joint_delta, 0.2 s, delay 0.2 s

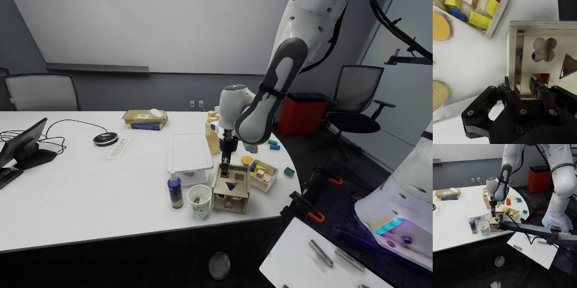R joints 8 32 5 -134 -12 167 -14, 486 134 128, 1 0 -100, -60 80 -1, 45. Camera 162 524 598, 58 -59 -56, -69 -72 4

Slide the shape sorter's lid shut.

R475495513506505476478455
